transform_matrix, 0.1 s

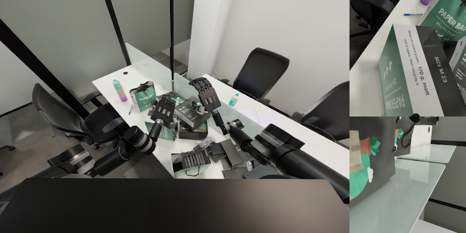R 756 -147 334, 29 95 -8, 93 -26 27, 102, tips -35 86 166, 27 196 216, 24 223 192, 24 241 160. L 583 65 298, 30 -64 -71, -86 -50 9, 122, tips -34 -91 164, 68 -223 214, 64 -250 188, 61 -267 155. Base. Camera 113 1 966, 59 0 -81, 0 -100 0
right matrix: -0.238 0.928 0.288 0.756 0.149 -0.258 0.955 -0.147 0.960 0.270 -0.077 0.334; gripper: 0.102; thumb: -0.035 0.086 0.166; index: 0.027 0.196 0.216; middle: 0.024 0.223 0.192; ring: 0.024 0.241 0.160
left matrix: 0.412 -0.860 0.300 0.583 -0.585 -0.502 -0.637 0.065 0.698 0.087 -0.711 0.298; gripper: 0.122; thumb: -0.034 -0.091 0.164; index: 0.068 -0.223 0.214; middle: 0.064 -0.250 0.188; ring: 0.061 -0.267 0.155
base: 0.000 0.000 0.000

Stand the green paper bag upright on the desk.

right matrix: -0.236 0.928 0.289 0.756 0.151 -0.259 0.954 -0.146 0.960 0.269 -0.079 0.333; index: 0.027 0.195 0.216; middle: 0.025 0.223 0.192
left matrix: 0.412 -0.860 0.300 0.583 -0.585 -0.502 -0.637 0.065 0.698 0.087 -0.711 0.294; index: 0.069 -0.223 0.214; middle: 0.065 -0.250 0.188
